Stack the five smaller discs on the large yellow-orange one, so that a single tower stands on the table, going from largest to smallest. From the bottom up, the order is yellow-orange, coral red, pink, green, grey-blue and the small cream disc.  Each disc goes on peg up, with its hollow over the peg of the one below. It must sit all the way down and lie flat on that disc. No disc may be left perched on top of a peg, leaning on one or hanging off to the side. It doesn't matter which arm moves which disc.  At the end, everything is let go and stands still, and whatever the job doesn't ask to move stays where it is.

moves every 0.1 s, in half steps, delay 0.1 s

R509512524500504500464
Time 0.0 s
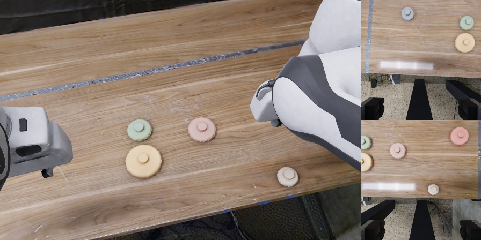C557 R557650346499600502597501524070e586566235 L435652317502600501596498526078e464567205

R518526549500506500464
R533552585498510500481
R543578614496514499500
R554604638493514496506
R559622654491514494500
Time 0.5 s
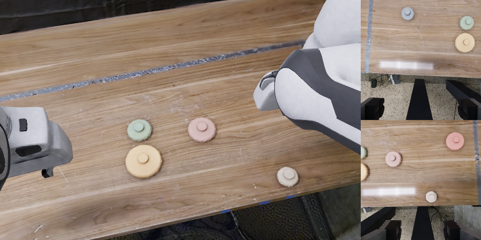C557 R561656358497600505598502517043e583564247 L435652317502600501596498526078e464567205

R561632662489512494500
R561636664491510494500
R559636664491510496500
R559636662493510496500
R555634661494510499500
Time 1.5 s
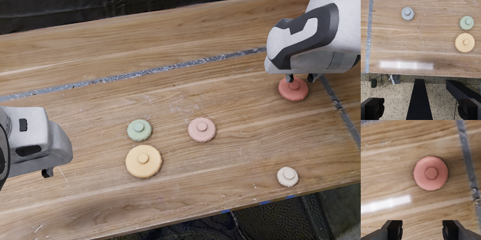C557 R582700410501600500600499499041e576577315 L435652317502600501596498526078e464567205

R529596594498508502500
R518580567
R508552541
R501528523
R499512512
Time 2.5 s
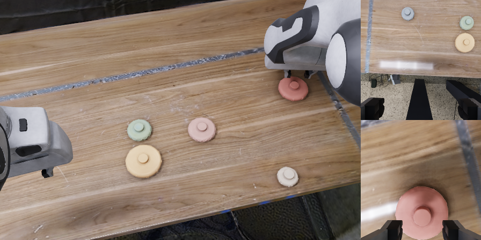C557 R586713423501600500600499495041e576591330 L435652317502600501596498526078e464567205

R502506502
R502504502
hold
hold
hold
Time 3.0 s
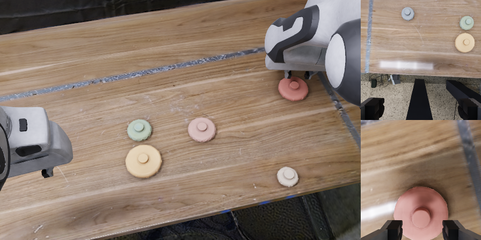C557 R586714423500600499600500495041e576592331 L435652317502600501596498526078e464567205

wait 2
R500516498
R501532496
R501544496
R502550498
R502544502
R502536502
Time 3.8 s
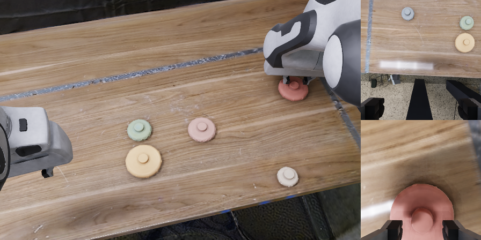C557 R586720421500600497600500495041e576594332 L435652317502600501596498526078e464567205

R501520504
R501510506
R501502506
R501500506506500499500
R501500506
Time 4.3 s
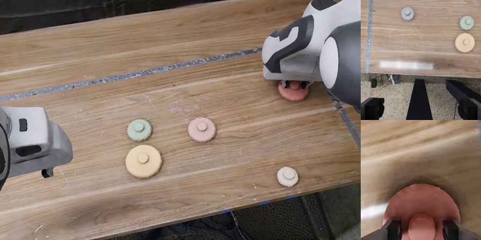C557 R586722422500600498600500495041e577596334 L435652317502600501596498526078e464567205

R501500504
hold
hold
R501502496
R501502496
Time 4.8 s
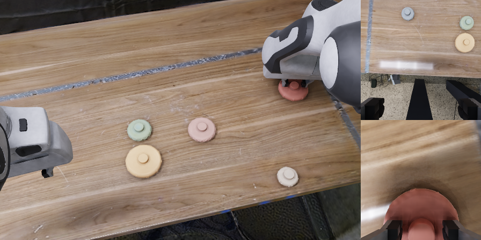C557 R586723423500600500600500495041e577596334 L435652317502600501596498526078e464567205

R499500496
R499500496
R499500496
R499498496
R499498496
R499498496
R499498496
R501498496
R501498496
R501498496
R501498496
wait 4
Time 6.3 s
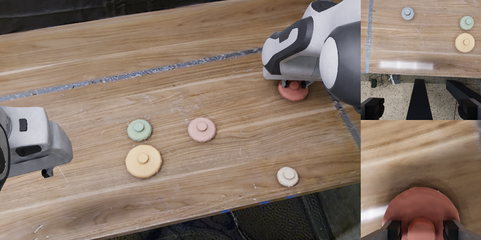C557 R586723422500600500600500495041e577596334 L435652317502600501596498526078e464567205

hold
hold
hold
hold
R499498504500500500460
R499498504500500500460
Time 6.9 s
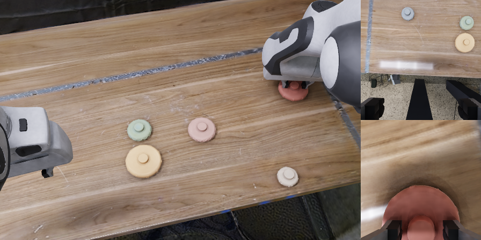C557 R586722422500600500600500495025e577596333 L435652317502600501596498526078e464567205

R500502502500500500475
R500502502500500500480
R499502504500500500480
R499500504500500500480
R496484501
R494468501
R470450487500492500490
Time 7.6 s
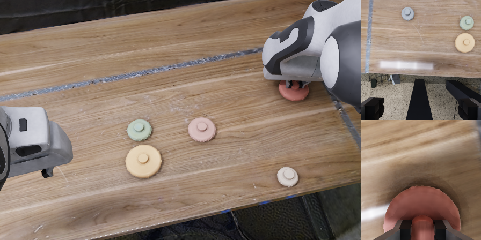C557 R586722422500600500600500495020e576594332 L435652317502600501596498526078e464567205

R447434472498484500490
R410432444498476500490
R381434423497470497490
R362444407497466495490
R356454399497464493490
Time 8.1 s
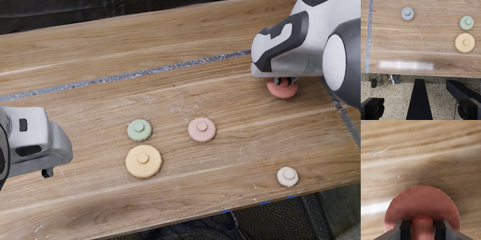C557 R570713416497600500600503509020e572587326 L435652317502600501596498526078e464567205

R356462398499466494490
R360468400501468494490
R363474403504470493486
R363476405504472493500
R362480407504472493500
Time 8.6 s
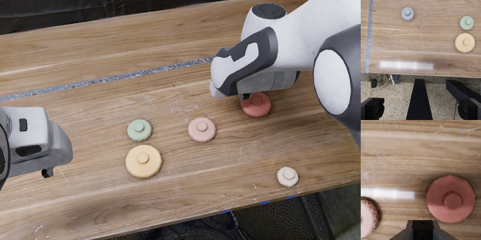C557 R540708398498600498595503532000e565579317 L435652317502600501596498526078e464567205

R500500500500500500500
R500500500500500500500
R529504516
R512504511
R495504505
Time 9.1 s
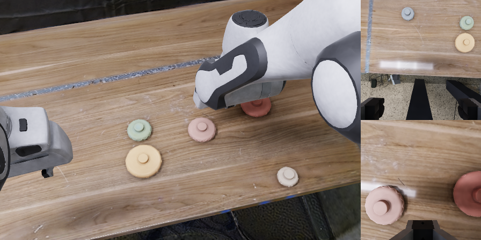C557 R535707394497600498593503536000e563577313 L435652317502600501596498526078e464567205

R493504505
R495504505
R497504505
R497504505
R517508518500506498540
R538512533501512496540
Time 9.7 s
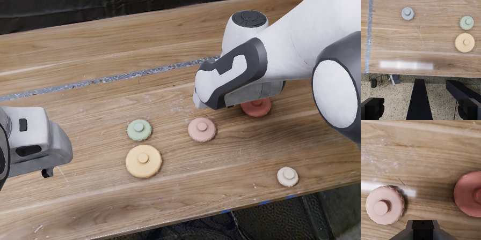C557 R535707394497600498593504536009e563577314 L435652317502600501596498526078e464567205

R568520554501520496533
R594528569503528495511
R599534574503530495500
R595536574503530497500
R569534560501526496500
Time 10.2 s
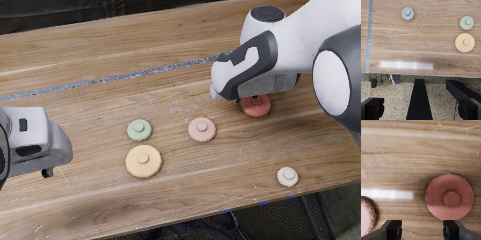C557 R552711404500600499597500523042e566581319 L435652317502600501596498526078e464567205

R549530549500522498500
R523520534500516498500
R508512522500512500500
R499504514500510500500
R500500510500508500500
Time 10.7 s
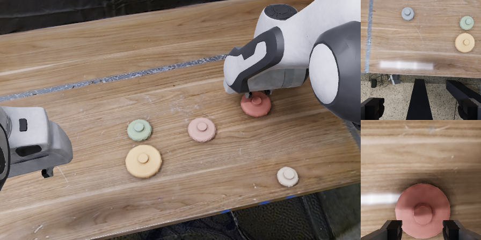C557 R556714408501600500598499519042e567584323 L435652317502600501596498526078e464567205

R500500508500508500500
R501500506500508500500
R501502506500506500500
R501502504
hold
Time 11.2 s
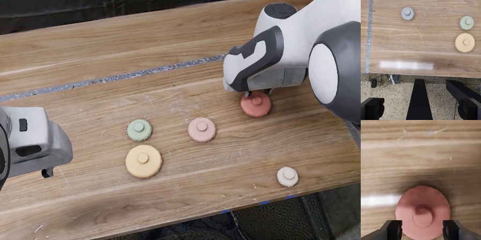C557 R556714409500600500599500516042e567584323 L435652317502600501596498526078e464567205

hold
hold
hold
hold
hold
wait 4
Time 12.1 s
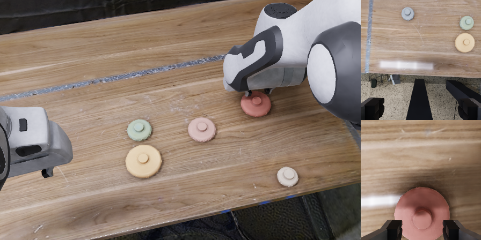C557 R556714409501600500599499515042e567585324 L435652317502600501596498526078e464567205

hold
R500514498
R502530498
R502542498
R502550502
R501546504
R501540506
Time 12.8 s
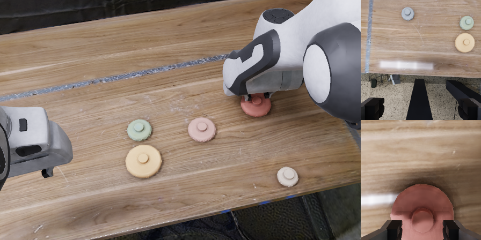C557 R557719408501600498599499515042e566587326 L435652317502600501596498526078e464567205

R501526506
R500514508
R498506508
R498502508
R499502506
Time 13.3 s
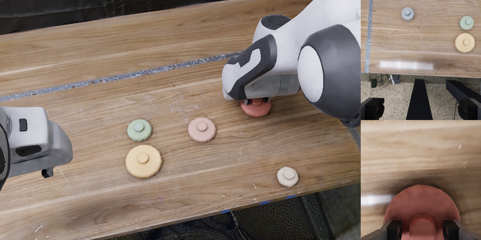C557 R557722408501600498599499515042e566589327 L435652317502600501596498526078e464567205

R499504506
R499504504
R500504502
hold
hold
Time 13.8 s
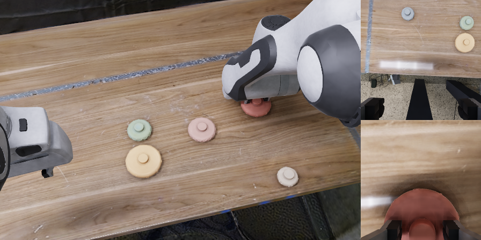C557 R557723409501600500599499515042e566590328 L435652317502600501596498526078e464567205

hold
hold
R500500498500500502460
R500500498500500502460
R503502497500500500475
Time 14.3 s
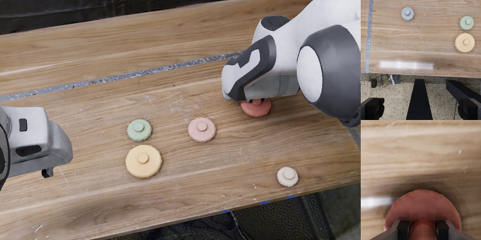C557 R556723409501600500599499515020e566589328 L435652317502600501596498526078e464567205

R503502497500498500480
R503500497500498500480
R503500497500498500480
R501486496
R497468493
R478448481500492500490
R458426468500486500490
R422416444498476500490
R396412420497470497490
